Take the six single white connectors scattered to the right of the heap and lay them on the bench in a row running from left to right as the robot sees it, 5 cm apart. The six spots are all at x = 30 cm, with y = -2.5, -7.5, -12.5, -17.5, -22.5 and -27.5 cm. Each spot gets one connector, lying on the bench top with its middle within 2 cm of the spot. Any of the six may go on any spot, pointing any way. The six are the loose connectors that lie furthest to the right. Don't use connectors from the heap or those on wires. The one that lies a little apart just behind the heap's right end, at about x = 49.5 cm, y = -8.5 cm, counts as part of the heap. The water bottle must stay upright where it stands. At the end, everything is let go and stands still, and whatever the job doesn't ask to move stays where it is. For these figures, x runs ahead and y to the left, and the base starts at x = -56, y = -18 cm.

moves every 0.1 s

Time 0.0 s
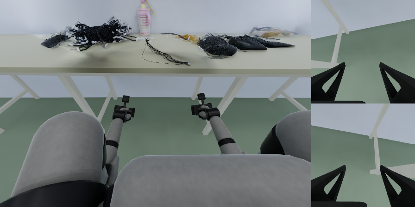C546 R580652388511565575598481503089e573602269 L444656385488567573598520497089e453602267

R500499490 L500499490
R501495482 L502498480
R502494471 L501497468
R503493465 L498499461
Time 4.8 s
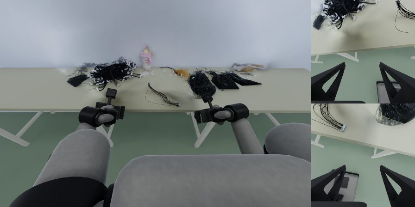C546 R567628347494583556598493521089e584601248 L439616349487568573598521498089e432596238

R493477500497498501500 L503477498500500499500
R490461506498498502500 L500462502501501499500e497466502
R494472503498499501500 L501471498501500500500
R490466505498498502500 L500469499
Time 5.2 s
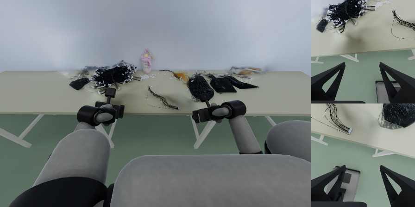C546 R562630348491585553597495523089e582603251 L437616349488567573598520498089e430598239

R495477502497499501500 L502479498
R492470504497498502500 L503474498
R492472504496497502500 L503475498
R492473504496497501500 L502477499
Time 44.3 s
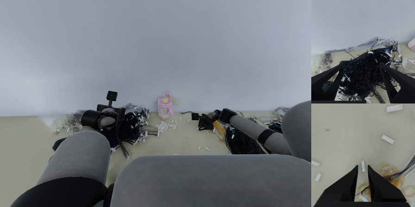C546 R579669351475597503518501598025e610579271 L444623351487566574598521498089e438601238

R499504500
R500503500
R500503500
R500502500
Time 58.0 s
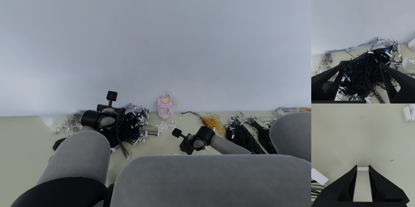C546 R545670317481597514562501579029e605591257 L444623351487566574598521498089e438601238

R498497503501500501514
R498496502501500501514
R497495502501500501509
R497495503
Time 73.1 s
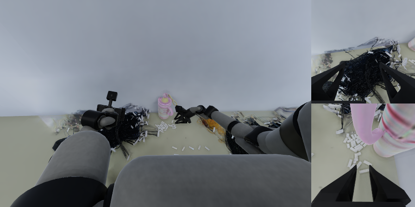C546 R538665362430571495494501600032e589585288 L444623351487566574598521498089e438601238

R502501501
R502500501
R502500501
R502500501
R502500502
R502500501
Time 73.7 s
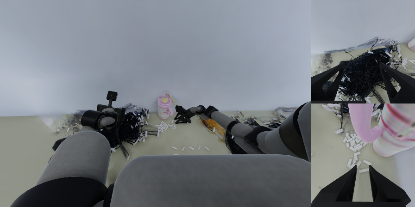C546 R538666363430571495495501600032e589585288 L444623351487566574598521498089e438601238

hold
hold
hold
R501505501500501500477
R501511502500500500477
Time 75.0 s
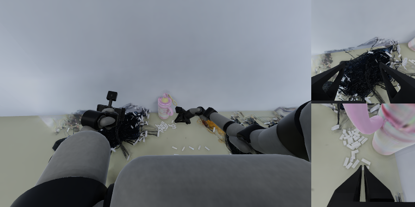C546 R538669364429571496495500600006e584586290 L444623351487566574598521498089e438601238

R511503498
R514502498
R517503499
R520503498
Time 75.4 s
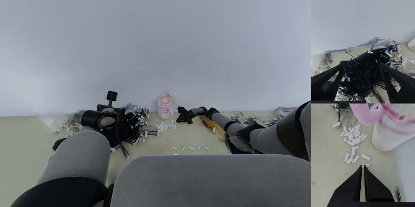C546 R542669364429570496494500600006e584585291 L444623351487566574598521498089e438601238

R517503498
R512500499
R509500500
R506500500
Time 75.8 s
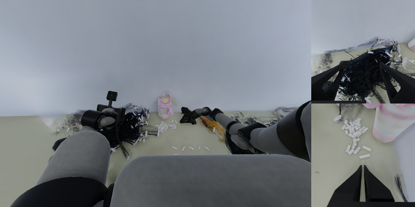C546 R548670364430571496495501600006e585584291 L444623351487566574598521498089e438601238

R503493500
R500487499
R500488501500500501519
R504496501500501500519
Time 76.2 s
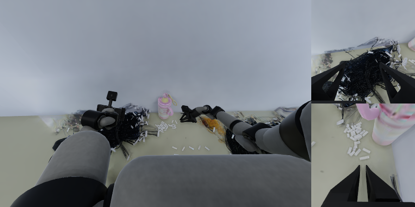C546 R548666364430571495493501600014e588583290 L444623351487566574598521498089e438601238

R501500500500506499510
R500499500500512499500
R500499499500514499500
R503501498499515498500
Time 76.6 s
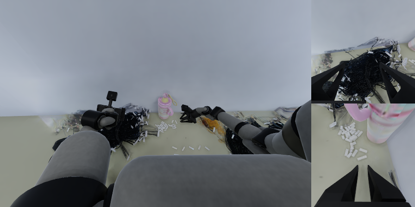C546 R548666365432573506509501600024e594584285 L444623351487566574598521498089e438601238

R502502497499516498500
R500501497500517498500
R500501497499518498500
R500502496498518498500
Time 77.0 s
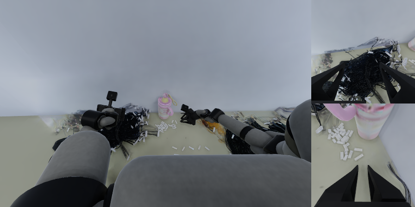C546 R549666365437575520531500595024e600584279 L444623351487566574598521498089e438601238

R499501496498518498500
R498501496499518498500
R498501496498518498500
R498502495497518499500
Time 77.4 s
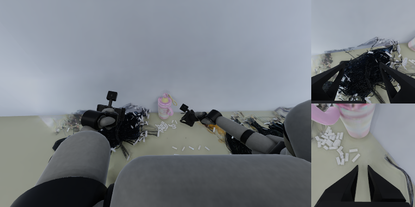C546 R549666365447578535555499584024e601585275 L444623351487566574598521498089e438601238

R498501496498519499500
R498500498498519499500
R497500497498518499500
R494498498498517500500
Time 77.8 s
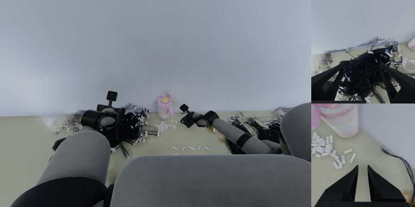C546 R551666365463580546577499564024e599590271 L444623351487566574598521498089e438601238

R495499497498516500500
R496500497498515500500
R495500497498514500500
R495500497498514500500
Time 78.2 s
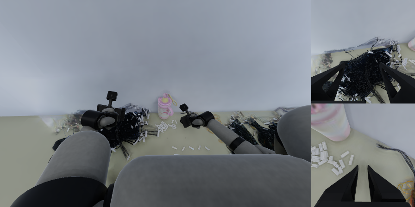C546 R551666365473582551587498549024e594595269 L444623351487566574598521498089e438601238

R495499498498508501500
R495499498499502502500
R498499499e494506495
R499499498e494505495
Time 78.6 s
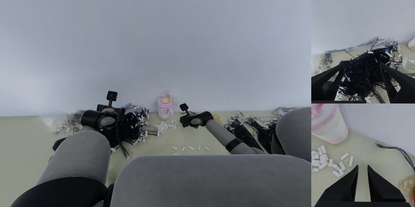C546 R551666365477582552591499542024e591598268 L444623351487566574598521498089e438601238

R495500497
R495500497
R498499499
hold
hold
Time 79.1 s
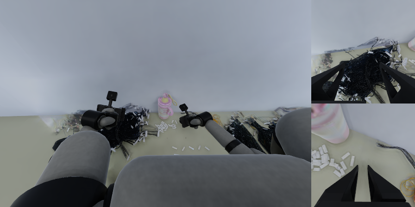C546 R550666364476582552591499542024e591599267 L444623351487566574598521498089e438601238

hold
hold
hold
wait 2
R497496500501502500494
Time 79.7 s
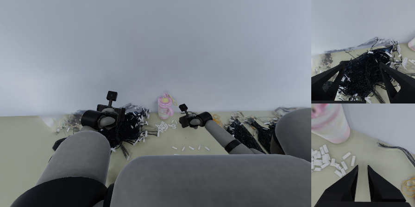C546 R549666364476582552591500542023e590599267 L444623351487566574598521498089e438601238

R494492501502504500494
R488494501502505501500
R487498500502504501500
R488501499502504501500e480512491
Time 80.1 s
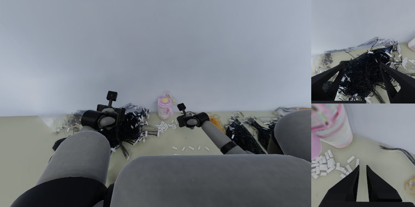C546 R545665365479580556593499537018e586602266 L444623351487566574598521498089e438601238

R491501499502503501500e480513490
R492501499
R494502499501502501500
R496501501502504500500
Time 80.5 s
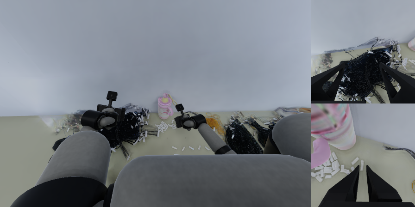C546 R541665364479579558594500534018e581606263 L444623351487566574598521498089e438601238

R495503501502505500500e480509491
R498503500501503500500e481508491
R496503499501501501500
R498502500501501500500
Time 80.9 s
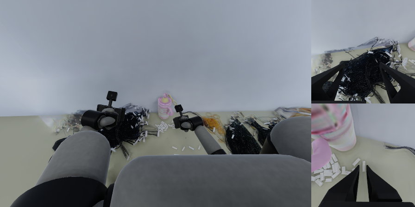C546 R540666364481578560595500530018e575608260 L444623351487566574598521498089e438601238

hold
Re494502497
R502501501e495501497
hold
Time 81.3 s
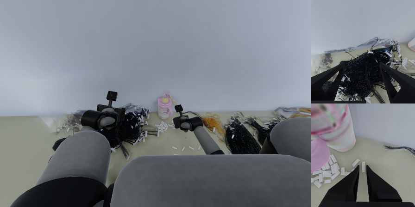C546 R540666365482577561596499529018e574609259 L444623351487566574598521498089e438601238

hold
hold
R500503499
R500506499
R501508499
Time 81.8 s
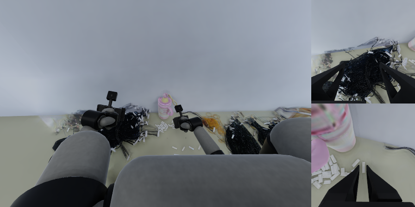C546 R540667365482577561596499529018e574609259 L444623351487566574598521498089e438601238

R501509498e492503495
R500507498e490503495
R500506498
R501505499
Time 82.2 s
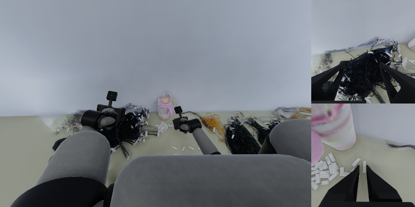C546 R540670364482577561596500529018e571610258 L444623351487566574598521498089e438601238

R502504500
R502503500
R502502500
R502502500500501500489
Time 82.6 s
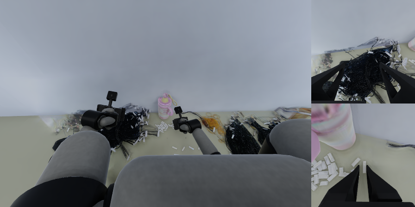C546 R540670364482577561596500529018e571610258 L444623351487566574598521498089e438601238

R502502500500501500489e494501497
R502502499
R499503496
R500502497
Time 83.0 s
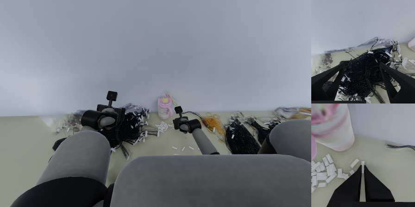C546 R541670365482576562596499528006e570610258 L444623351487566574598521498089e438601238

R500502498
R500502498
R500501498
R500501498
R500501498
R499501498
hold
R500500499500500500512
R500499499500499500512
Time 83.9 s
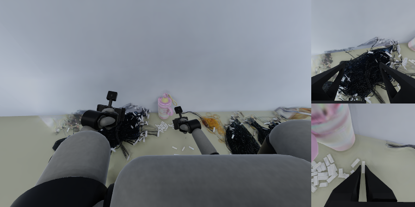C546 R540670365481577562596500528013e569611258 L444623351487566574598521498089e438601238

R501496500500500500507
R502494501
R503490502
R503486503
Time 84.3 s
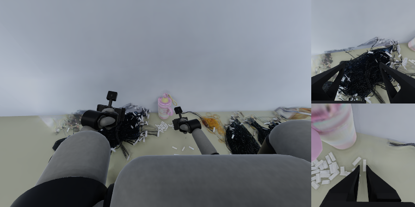C546 R540670364481578560596501529016e569611257 L444623351487566574598521498089e438601238

R503488504
R501489507
R500489508503500500500
R501489508503500500500
R501489509503500500500
R500488509503500500500
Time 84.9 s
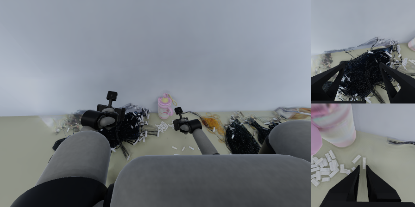C546 R540670362481579559596501529016e570611257 L444623351487566574598521498089e438601238

R500491506
R501492506e496500500
R501496503e496500500
R501498502
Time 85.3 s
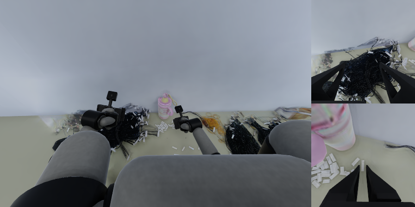C546 R541668364482577561596500529016e570611257 L444623351487566574598521498089e438601238

hold
hold
R499503500
R498505500
R498507500
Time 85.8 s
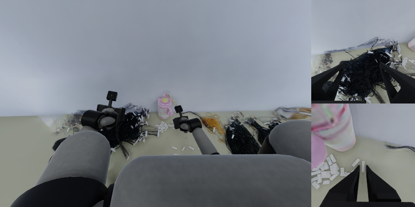C546 R540668365482577561596500529016e569611257 L444623351487566574598521498089e438601238

R499508500
R500506500
R500504500
R500504499
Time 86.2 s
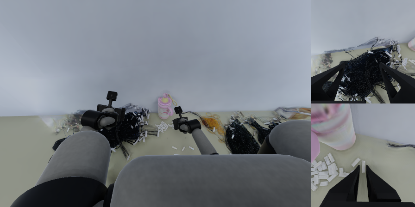C546 R540670364481577561596500529016e569611257 L444623351487566574598521498089e438601238

R500504499
R500504499
R501504498499500499490
R501504498499500499490
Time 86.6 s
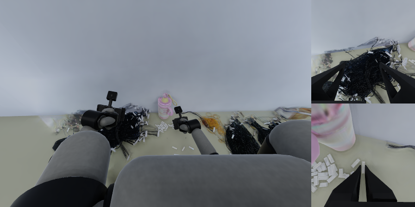C546 R540670365482577562596500529008e569611258 L444623351487566574598521498089e438601238

R501504498
R501504498
R500504497
R500503497
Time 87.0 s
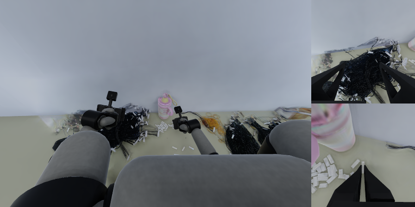C546 R540670365482576562596499529006e568611258 L444623351487566574598521498089e438601238

R501503497499500500508
R501502498
R499502498
R499502498
R500502498
R500502498
R499501498
R499501498
R500501498
R500501498
R499501498
R499501498
R499501498
R500494496499500500506
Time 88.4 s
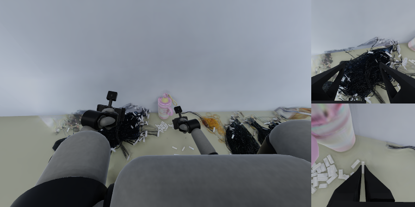C546 R540670365482577562596499529006e569611257 L444623351487566574598521498089e438601238

R500487495499499500500
R499475488498496499500
R495464484497493499500
R487457477498490500500
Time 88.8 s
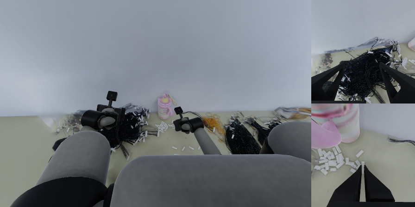C546 R540664357480582554594500535006e572611254 L444623351487566574598521498089e438601238

R483459468498490499500
R481471466498491499500
R481482468498492499500
R486484472498493498500
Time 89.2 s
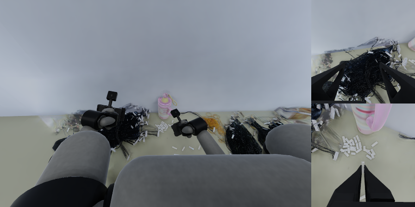C546 R533657342475586545589501546006e578610249 L444623351487566574598521498089e438601238

R491484487501496499500
R489486488501496499500
R485489479500494498500
R480490472499493498500
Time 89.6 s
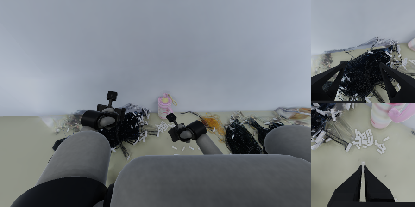C546 R527655331473588539585502553006e579609246 L444623351487566574598521498089e438601238

R491491486500496499500
R492495489501496499500
R489500484501494498500
R484502481500494498500
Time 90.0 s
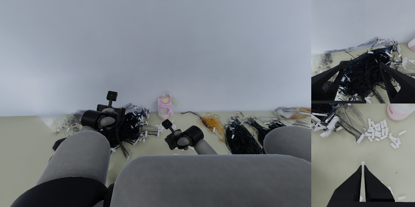C546 R522658322472590533580503560006e581609244 L444623351487566574598521498089e438601238

R492500490501497498500
R496502497501496497500
R497506499501494497500
R497506500501494497500
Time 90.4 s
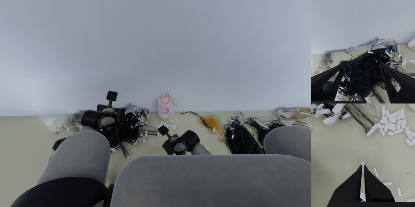C546 R520663316474592528576502565006e582608244 L444623351487566574598521498089e438601238

R499500505502496498500
R498498506501496499500
R499499507501496499500
R499499507501495499500
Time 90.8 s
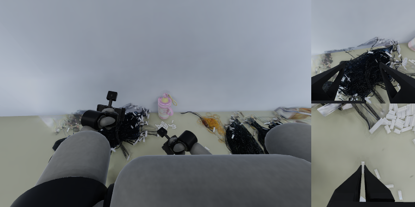C546 R519666315475594524573502568006e583607247 L444623351487566574598521498089e438601238

R498498506501495499500
R498497508501496499500
R498497508502496499500
R498496508502498500500
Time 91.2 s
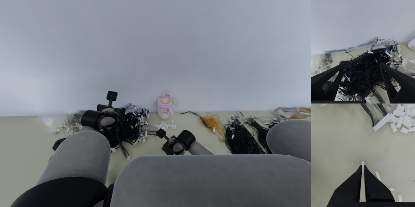C546 R519669315476595520569502573006e584606251 L444623351487566574598521498089e438601238

R498494508
R498493508503500501517
R498494507503499501517
R499493507503499501511
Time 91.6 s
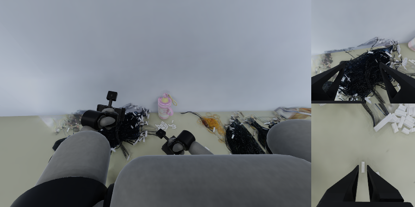C546 R519669315475595520568502573021e585606251 L444623351487566574598521498089e438601238

R499492508
R498491508
R498493507
R498495504
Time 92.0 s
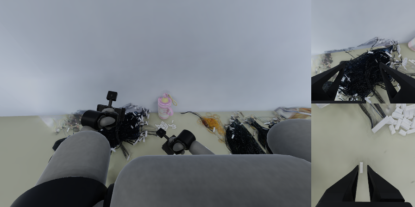C546 R519669316475595521568501573022e585606252 L444623351487566574598521498089e438601238

R498495502
R499497501
hold
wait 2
R501492501
